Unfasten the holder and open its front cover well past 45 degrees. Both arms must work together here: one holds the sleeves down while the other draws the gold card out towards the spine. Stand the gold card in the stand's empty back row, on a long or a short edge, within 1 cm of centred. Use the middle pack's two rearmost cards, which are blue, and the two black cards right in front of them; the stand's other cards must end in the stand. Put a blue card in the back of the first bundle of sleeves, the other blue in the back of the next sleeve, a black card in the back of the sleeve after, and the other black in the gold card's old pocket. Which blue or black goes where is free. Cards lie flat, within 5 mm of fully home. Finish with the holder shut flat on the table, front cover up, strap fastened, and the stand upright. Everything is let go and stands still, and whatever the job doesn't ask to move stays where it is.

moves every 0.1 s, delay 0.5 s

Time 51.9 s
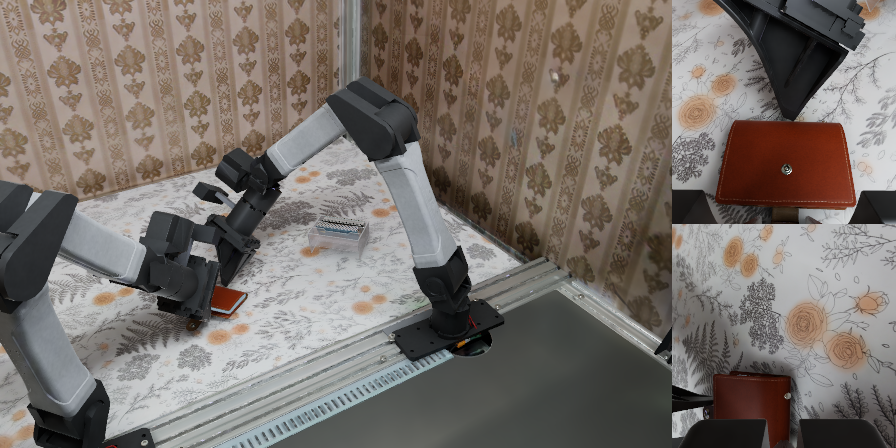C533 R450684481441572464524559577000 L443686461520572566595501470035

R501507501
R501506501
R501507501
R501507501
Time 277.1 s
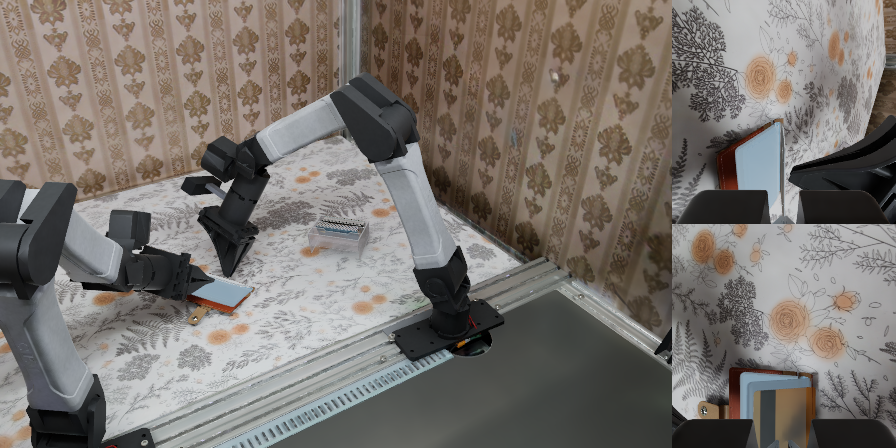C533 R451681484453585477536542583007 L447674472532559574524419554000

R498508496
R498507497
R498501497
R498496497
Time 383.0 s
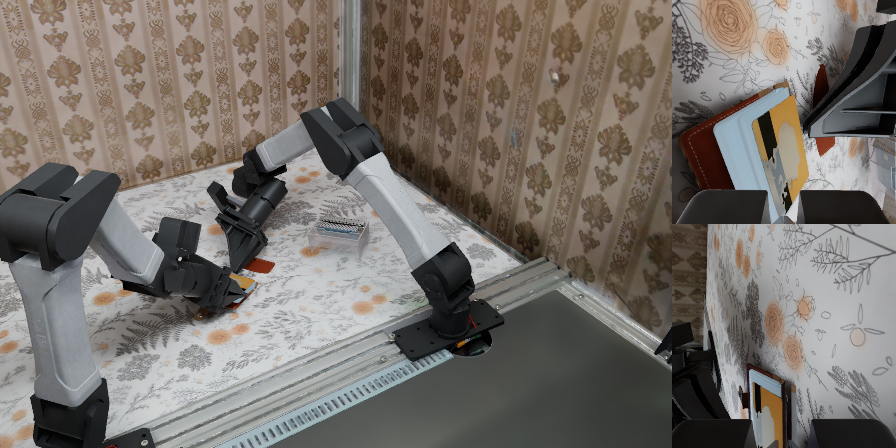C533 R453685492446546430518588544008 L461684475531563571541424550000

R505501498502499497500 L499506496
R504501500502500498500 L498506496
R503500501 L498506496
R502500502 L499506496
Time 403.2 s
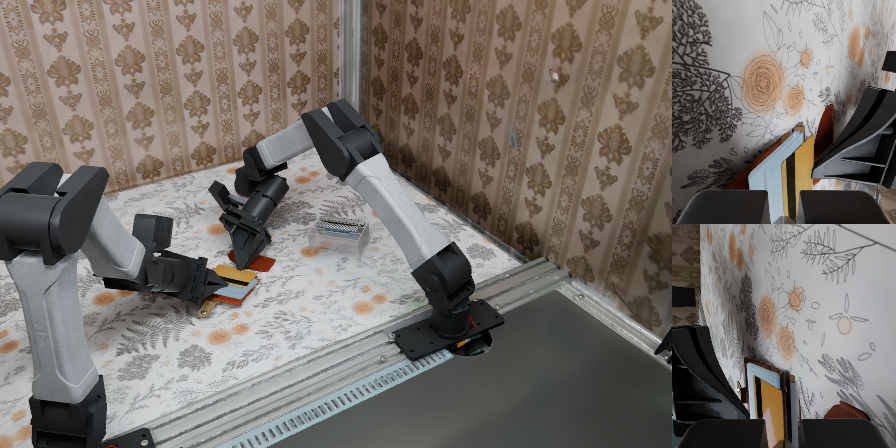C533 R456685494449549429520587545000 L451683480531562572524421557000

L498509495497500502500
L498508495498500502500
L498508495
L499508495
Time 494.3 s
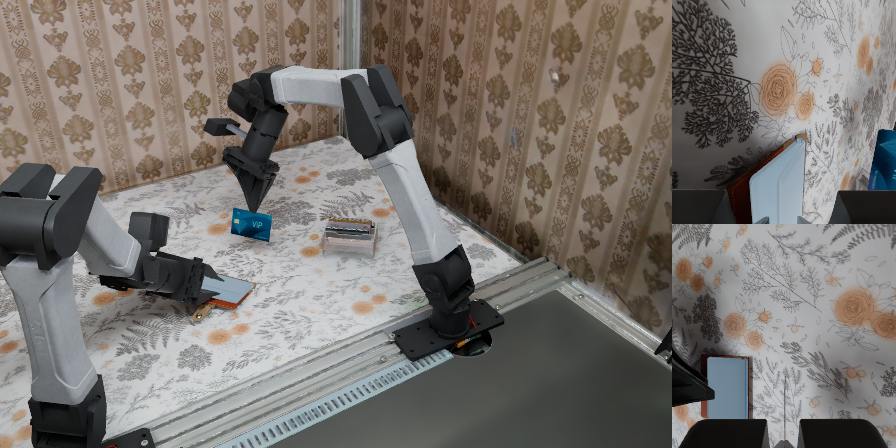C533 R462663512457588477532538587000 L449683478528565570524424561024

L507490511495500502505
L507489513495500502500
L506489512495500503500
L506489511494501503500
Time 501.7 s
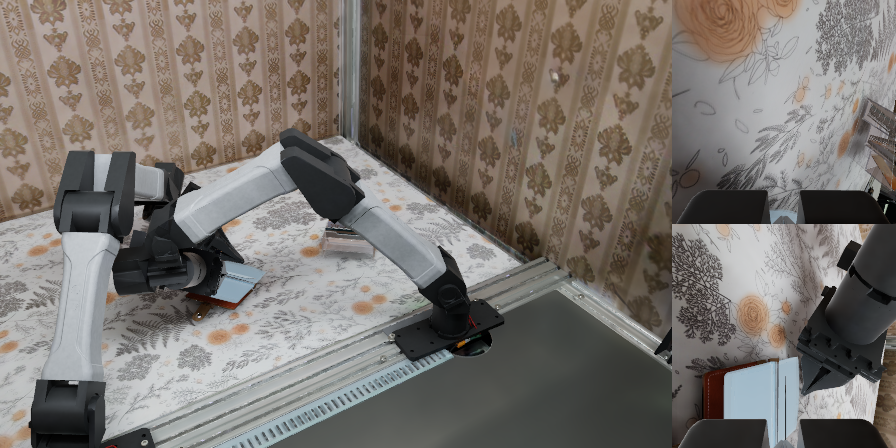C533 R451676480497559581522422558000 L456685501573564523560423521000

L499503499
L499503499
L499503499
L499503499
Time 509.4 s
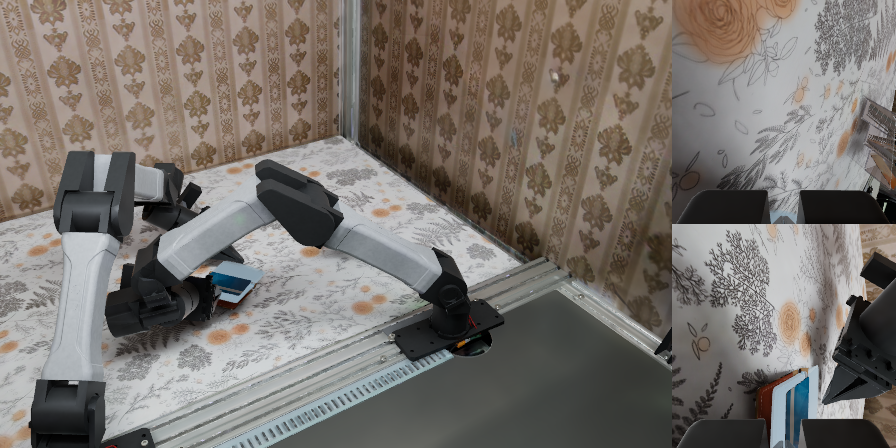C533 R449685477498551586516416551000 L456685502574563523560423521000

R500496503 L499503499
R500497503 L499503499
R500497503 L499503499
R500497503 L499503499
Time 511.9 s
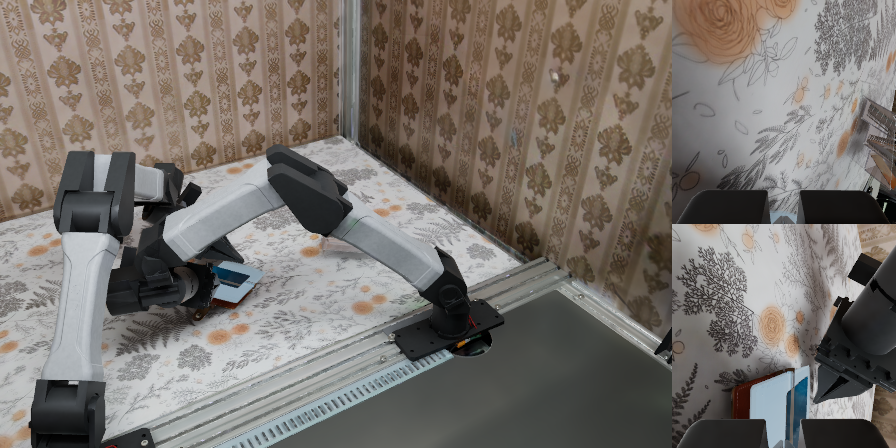C533 R448680478496555583520419555000 L456685502574563523560423521000

R500506496491500501500 L499503499
R500506496493500501500 L499503499
R500506496495500500500 L499503499
R500506496496499500500 L499503499
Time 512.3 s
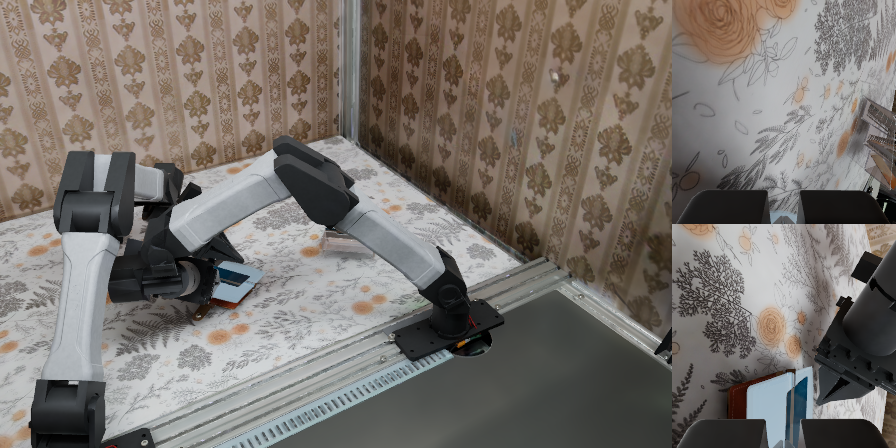C533 R448680478494560580522423560000 L456685502574563523560423521000

R500507496496499500500 L499503499
R500506496496499499500 L499503499
R500505496497500499500 L499503499
R499504496 L499503499
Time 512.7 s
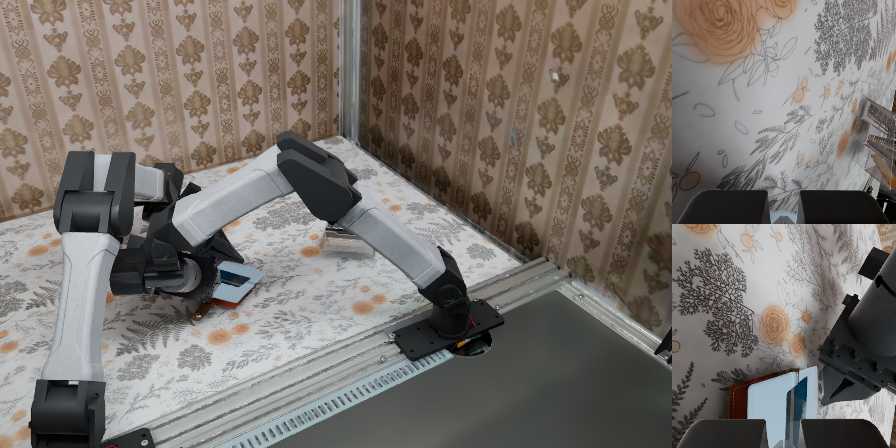C533 R448680478494564577523426563000 L456685502574563523560423521000

R499504496 L499503499
R499503497 L499503499
R498503497 L499503499
R498502498 L499503499
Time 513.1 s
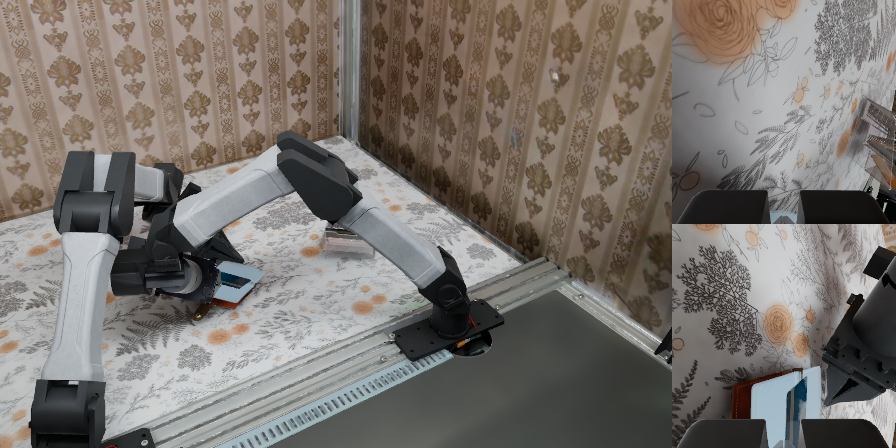C533 R449681478494564576523426564000 L456685502574563523560423521000

R498501499 L499503499
R498501499 L499503499
R498501499 L499503499
R499502500 L499503499
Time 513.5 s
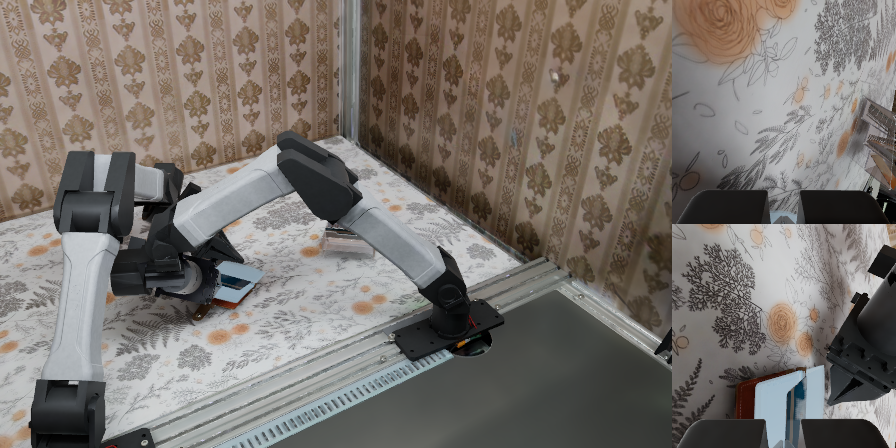C533 R449682478494566575522427565000 L456685502574563523560423521000

R500503500 L499503499
R501503500 L499503499
R501503500 L499503499
R501503500 L499503499
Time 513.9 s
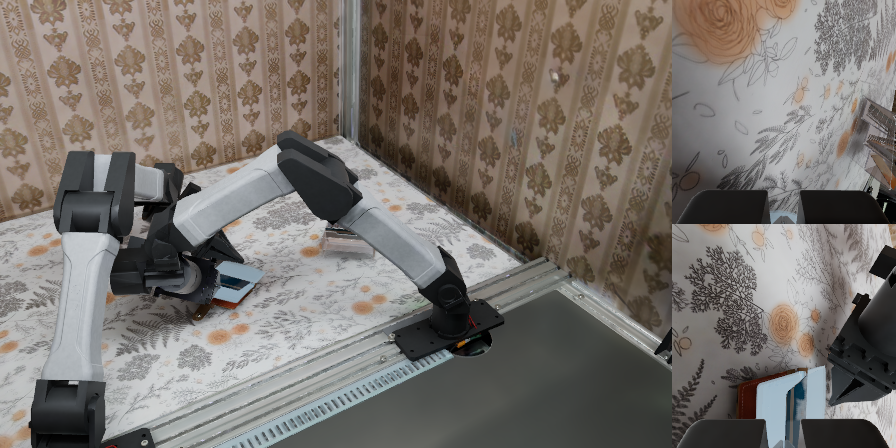C533 R448681477494566575523428566000 L456685502574563523560423521000

R501504500 L499503499
R502505501 L499503499
R502505501 L499503499
R504506501 L499503499
R504507502 L499503499
R504507502 L499503499
R504508502 L499503499
R504508502 L499503499
R504508502 L499503499
R505508502 L499503499
R505508502 L499503499
R505507502 L499503499
R504505502 L499503499
R502503501 L499503499
R502503501 L499503499
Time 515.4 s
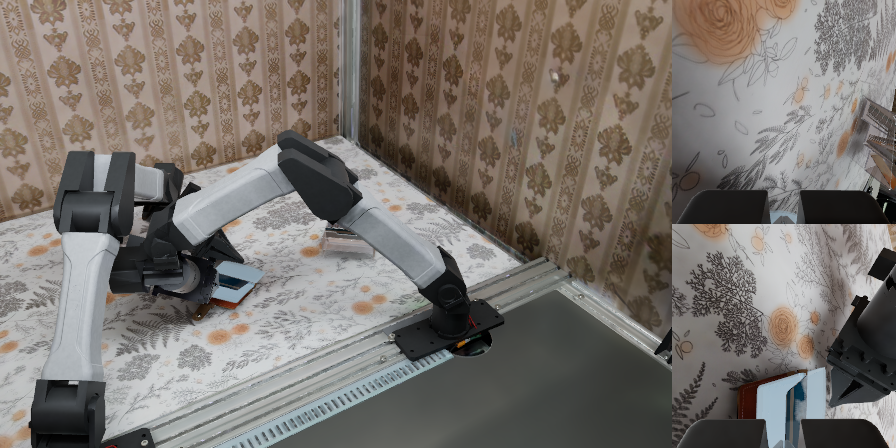C533 R448681477493566574524429566000 L456685502574563523560423521000

R501502501 L499503499
L499503499
L499503499
L499503499
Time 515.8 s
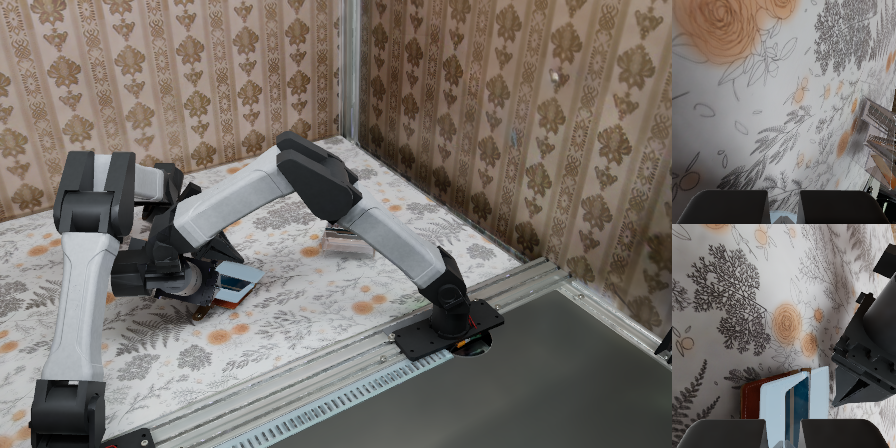C533 R448683477494566575523428566000 L456685502574563523560423521000

L499503499
L499503499
L499503499
L499503499
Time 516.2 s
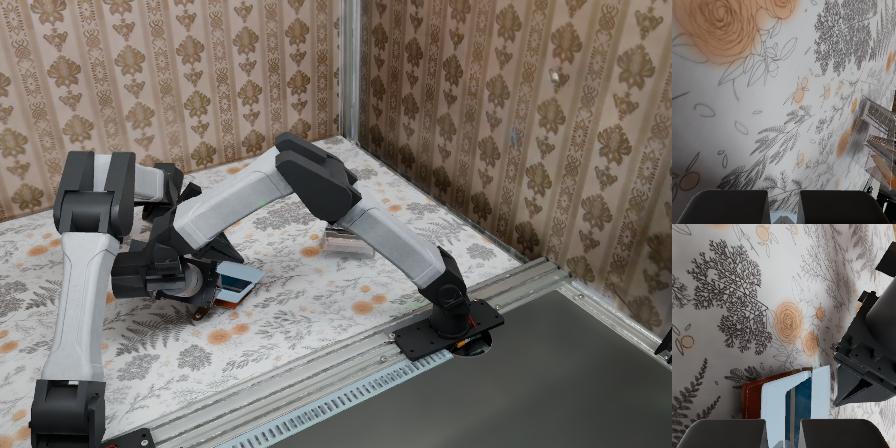C533 R449683478494566575523428566000 L456685502574563523560422520000

L499504499
L499505499
L499506499
L499507499
L499507499
L499507499
L499507499
L499507499
L499507499
L499507499
L499507499
L499507499
L499507499
L499507499
L499507499
L499507499
L499507499
L499507498
L499507498
L500507500
L500507501
L500507502
L501507503
L501507503
L500507503
L500507504
L500507504
L499506504
L499507504
L499507504
L499507504
L499507504
L499507504
L499507504
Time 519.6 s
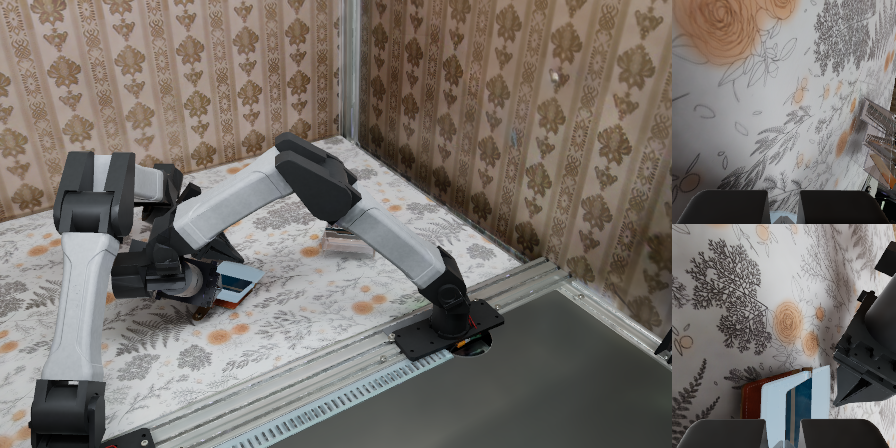C533 R449683478494566575523428565000 L456685502575562523559422520000

L499507504
L499507504
L499507504
L499507504
R500499500 L499507504
R500498501 L499507504
R500497501501500500500 L499507504
R500497502 L499507504
R501497505502500500500 L499506504
R502497508 L499507504
R504498510503500499500 L499507504
R505497512 L499506504
R504496510 L499507504
R504495511 L499507503
R505493511 L499507503
R505492511 L499507503
R506492513 L499507503
R507493514 L499507503
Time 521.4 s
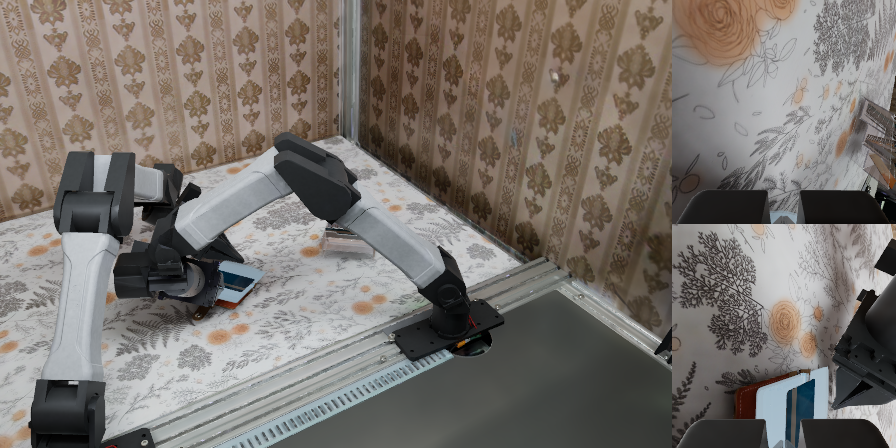C533 R449684480495565576522427564000 L456685502575562523559422520000

R507493515501502501500 L499507503
R508493516 L498507503
R507493515 L498507503
R507493514 L499507503
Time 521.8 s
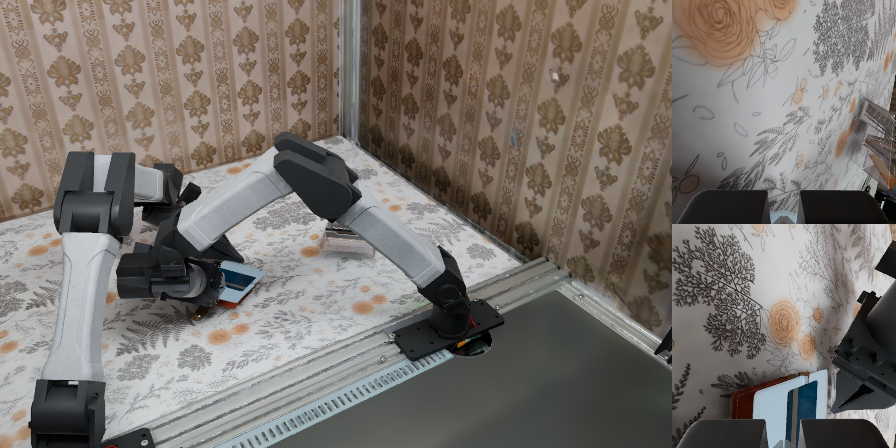C533 R450685481494564577520426564000 L456685502575562523559422520000

R507493512 L499507503
R506494510 L499507503499499502500
R506494508 L498507503499498502500
R504494505 L498507502499498503500
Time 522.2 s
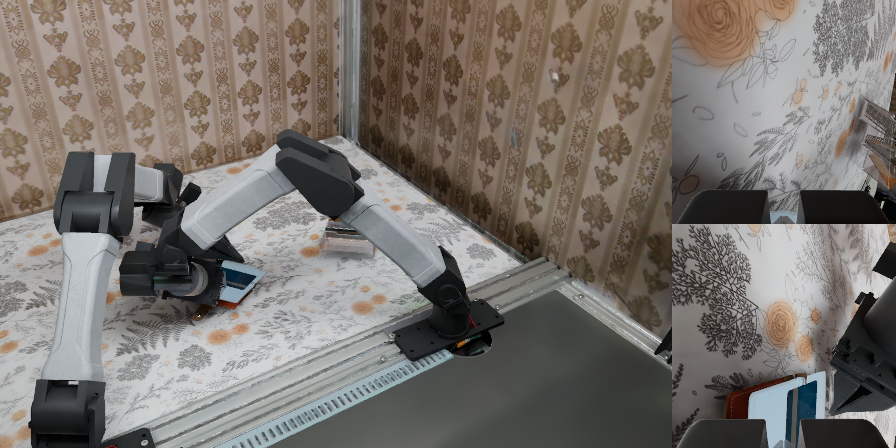C533 R450685482493564577520426564000 L456685502575562523559422520000

R503494504 L499507502499499503500
R501494502 L498507501498499503500
R500494501 L498507501499499503500
R499494500 L498507501499499503500
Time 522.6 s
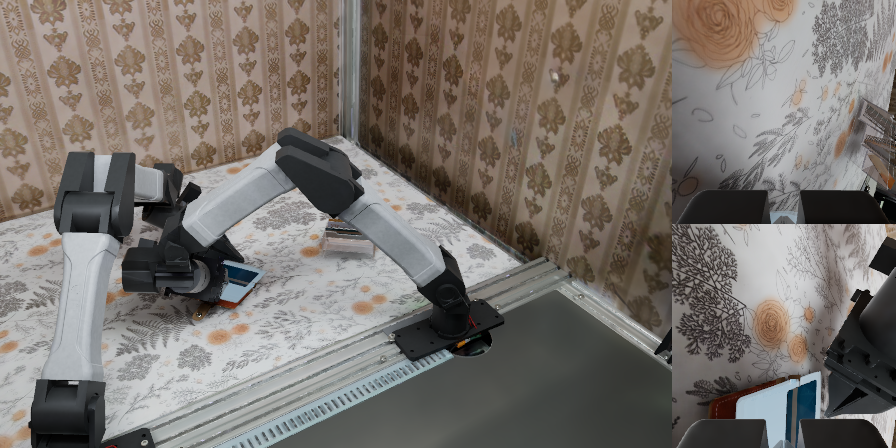C533 R451685484494563577521425563000 L456685502575562523559422520000

R498494499 L498507501499499503500
R498494499 L498507501499499503500
R497494499 L498507501499499503500
R497495499 L498507501499499503500
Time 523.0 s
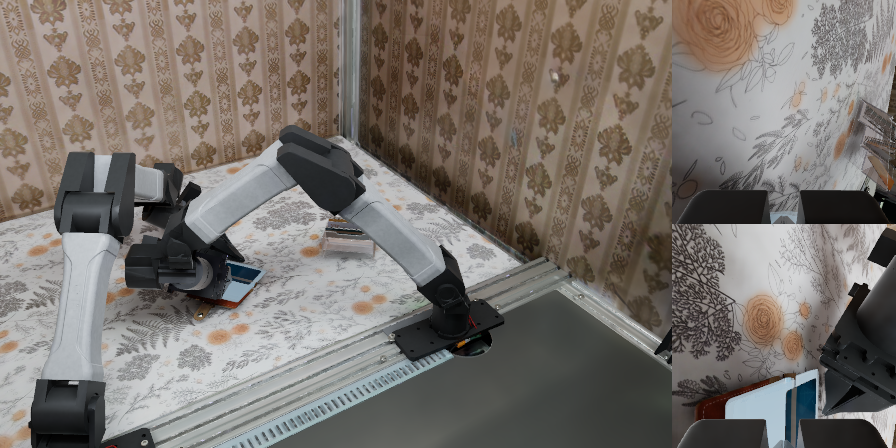C533 R452685486496564577522426563000 L456685502575562523559421520000

R497495499 L498507501499499503500
R497495499 L498507501499499503500
R497495499 L498507501499499503500
R497495499 L498507501499499503500
R497496499 L498507501499499503500
R497496499 L498507501499499503500
R497497499 L498507501499499503500
R497497499 L498507501499499503500
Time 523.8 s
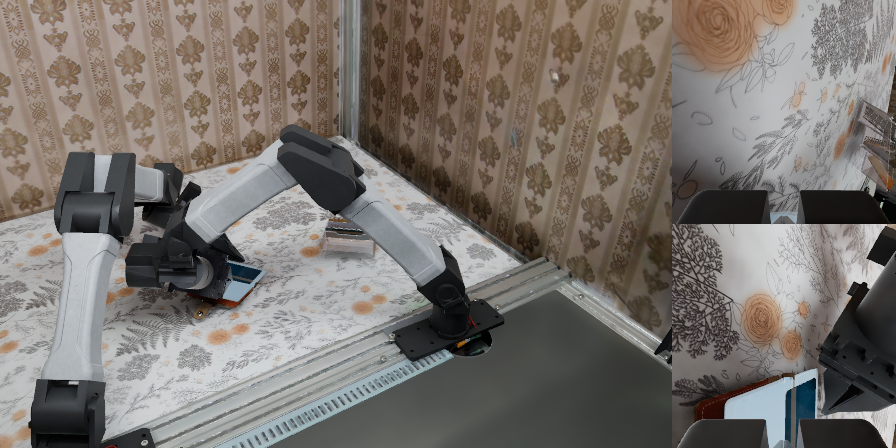C533 R452685486496564577522426563000 L456685503575562523559421520000

R497497499 L498507501499499503500
R497497499 L498507501499499503500
R498497500 L497507501499499503500
R498497500 L498507501499499503500
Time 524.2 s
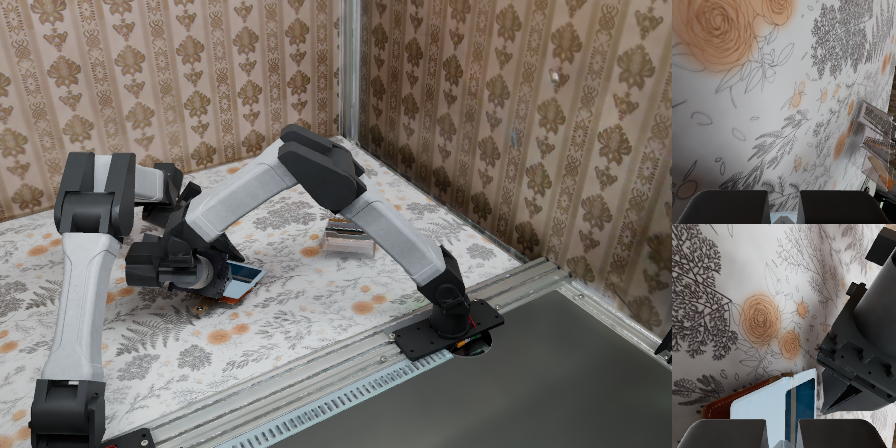C533 R452684486495564577522426563000 L456685503575562523559421520000

R498497500 L498507501499499503500
R498498500 L498507500498499503500
R498499501 L498507500498499503500
R500507498 L498507500
R503514496496500497500 L498507500
R503515496496500497500 L498506500
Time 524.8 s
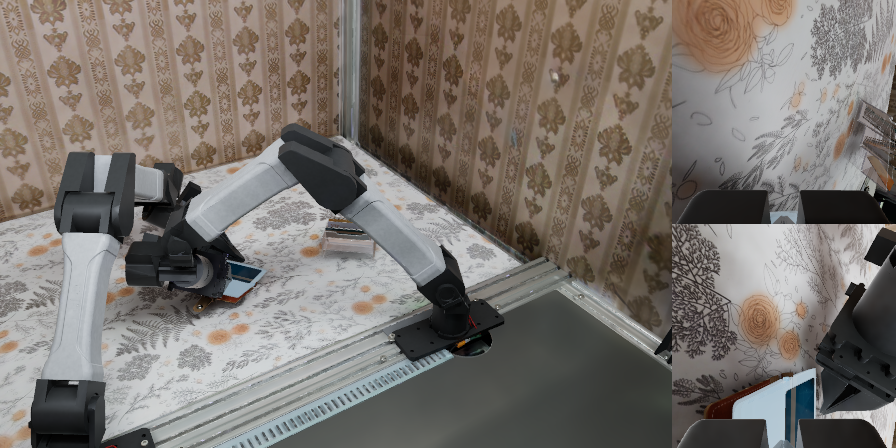C533 R452684486495564577522426563000 L456685503575562523559421520000

R503515496496500497500 L498507500
R503515496497500497500 L498507500
R503514497497500497500 L498507500
R504512498498500497500 L498507500
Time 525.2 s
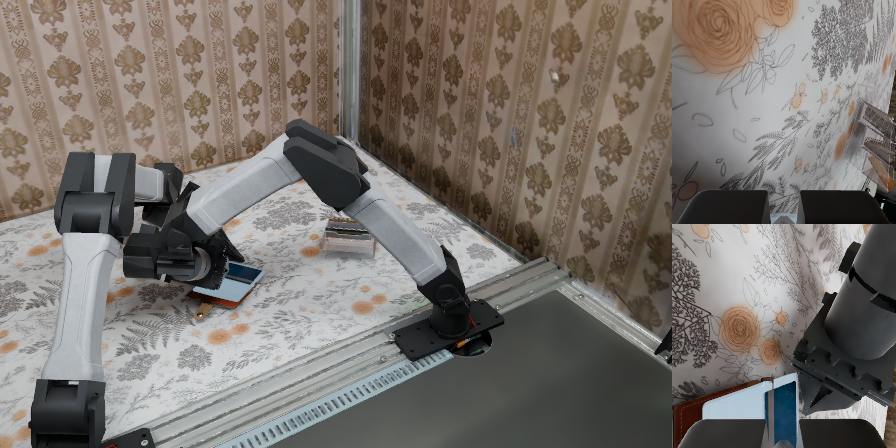C533 R451679487493561579524424560000 L456685503575562523559422520000

R503510499 L498507500
R503507499 L498507500
R502504500 L498507500
R502502501 L498507500
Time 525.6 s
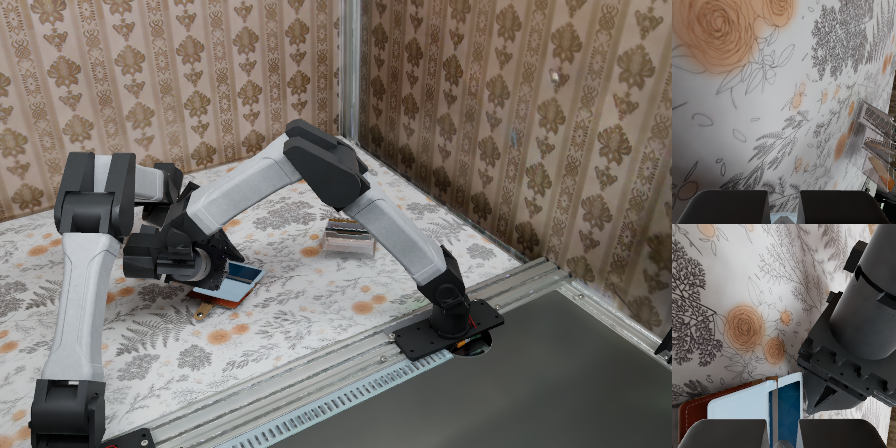C533 R451680487493562578524425562000 L456685503575562523559422520000

R502501501 L498507500
L499507500
R503498497503496503500 L499507500
R505496494505493506500 L498507500
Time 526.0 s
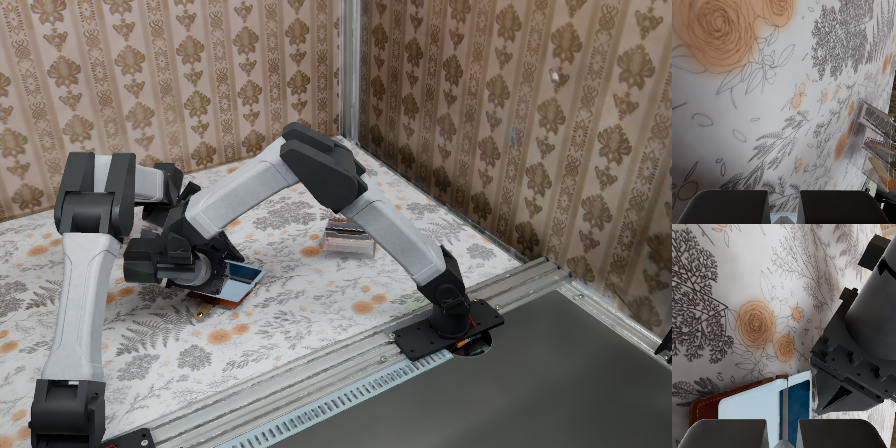C533 R451683486494564577522426563000 L456685503575562523559422520000

R508486493506490507500 L498507500
R509483491505488508500 L498507500
R508481490501487509500 L498507500
R507480490498488510500 L498507500
R505478491495488512500 L498507500
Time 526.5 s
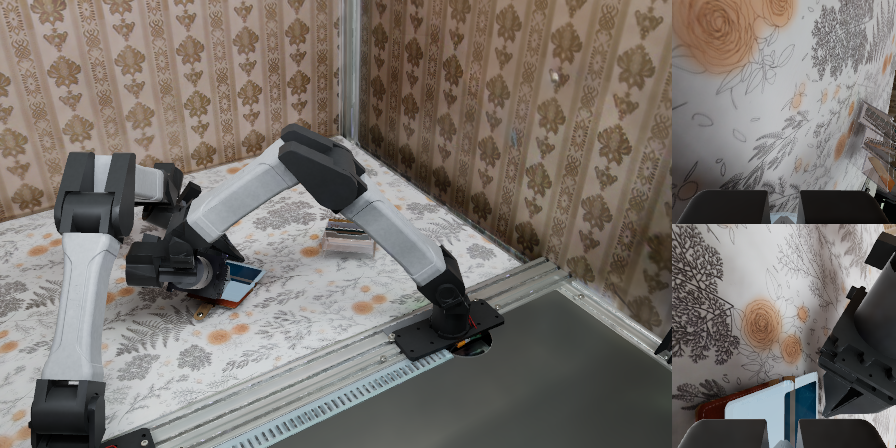C533 R451685486492562578523425562000 L456685503575562523559422520000

R503478492493488514500 L498507500
R502479492492487514500 L498507500
R501481493492487514500 L498507500
R499485495488490512500 L498507500
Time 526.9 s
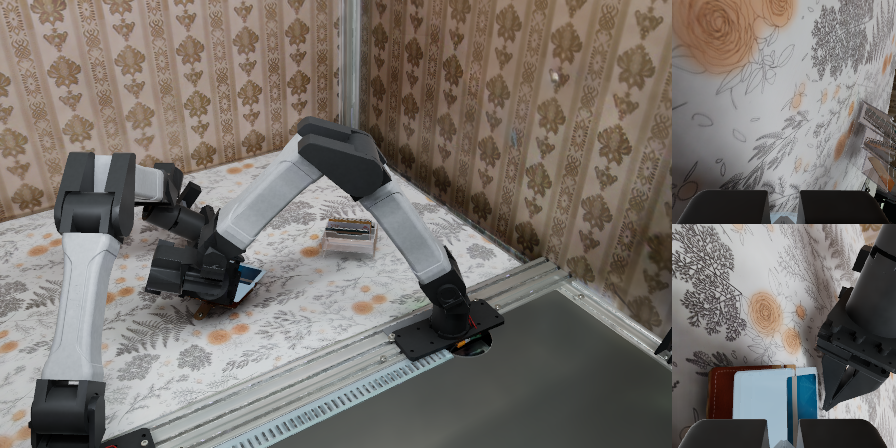C533 R454685484477558578524425562000 L456685503575562523559422520000

R498488497483494510500 L498507500
R494490501479497511500 L499507500
R492491502477499513500 L499507500
R492493501475499514500 L498507500
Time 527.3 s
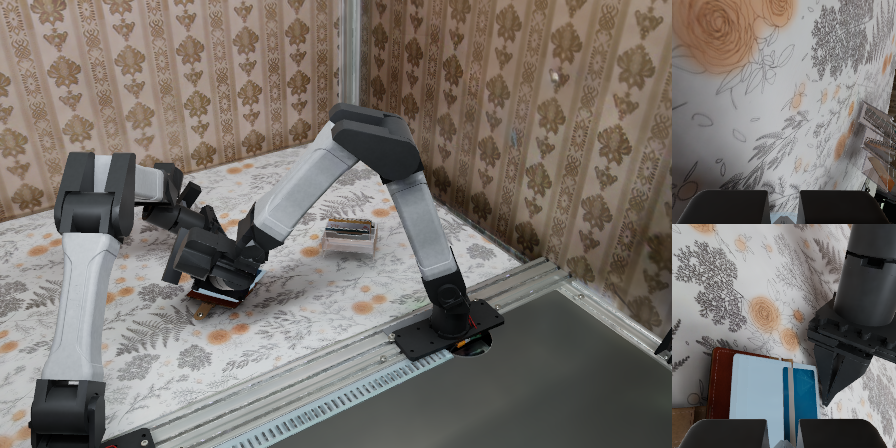C533 R456682482460558571528434570000 L456685503575562523559422520000

R491494499475499514500 L498507500
R490493499475499513500 L498507500
R488492498476499511500 L498507500
R489489498480499509500 L498507500
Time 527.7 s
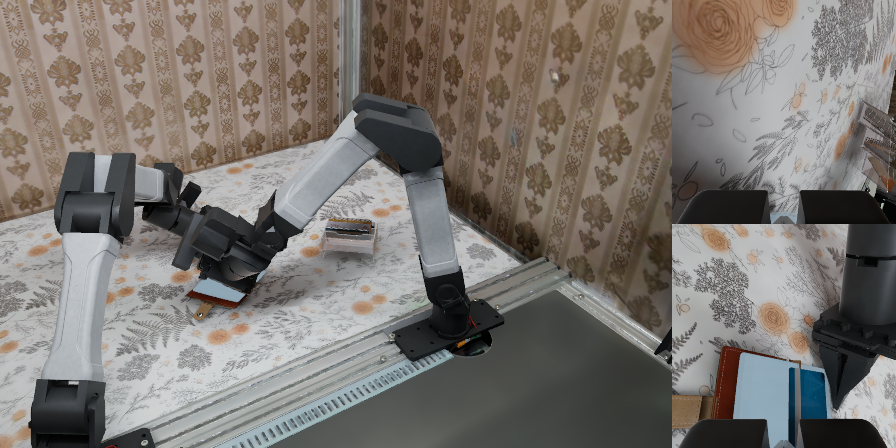C533 R456681481452565559528448581000 L456685503575562523559422520000

R487487499481500509500 L498507500
R485486501482500509500 L498507500
R484487502482501509500 L498507500
R485487501487500507500 L498507500
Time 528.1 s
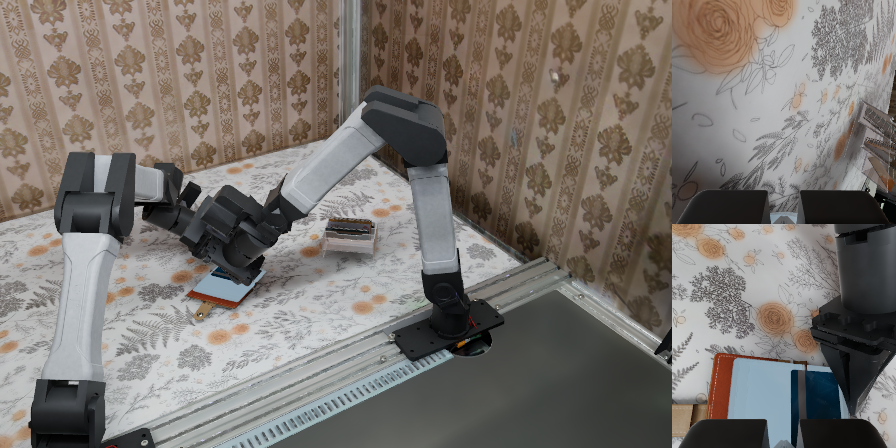C533 R456684483447574543533471590000 L456685503575562523559422520000

R486488499493500506500 L498507500
R488489499496500505500 L499507500
R490489502498500504500 L499507500
R491489503499501504500 L498507500
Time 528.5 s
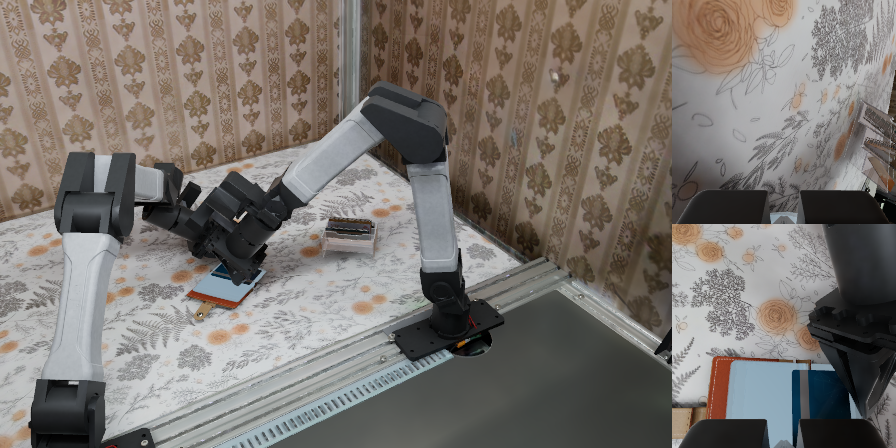C533 R455685483446579529535489593000 L456685503575562523559422520000

R491489504500501504500 L498507500
R493490505500501503500 L498507500
R495493504 L498507500
R497495503 L498507500
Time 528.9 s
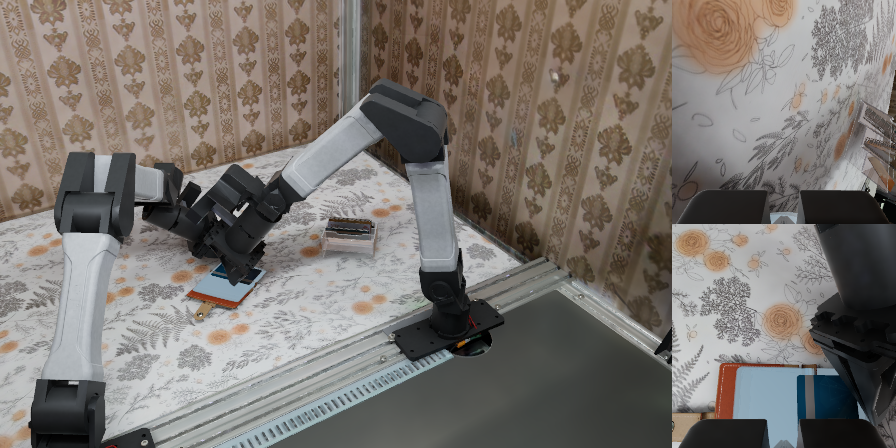C533 R454685482443579522534498594000 L456685503575562523559422520000

R500498501 L498507500
L498507500
L498507500
L498507500
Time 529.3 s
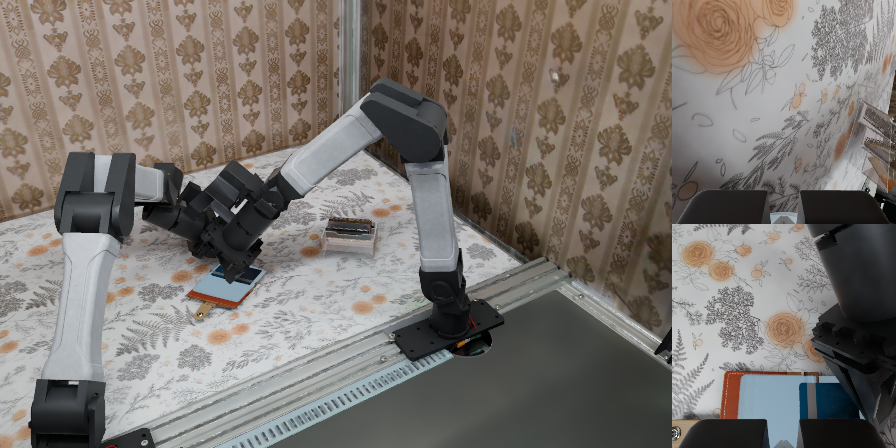C533 R452683483442578522535500594000 L456685503575562523559422520000

L498507500
L498507500
R502498507497501505500 L498507500
R503498515493501510500 L499507500
R506499519491501513500 L499507500
R512501514489499512500 L498507500
R511501507491497508500 L498507500
R508500503494496505500 L498507500
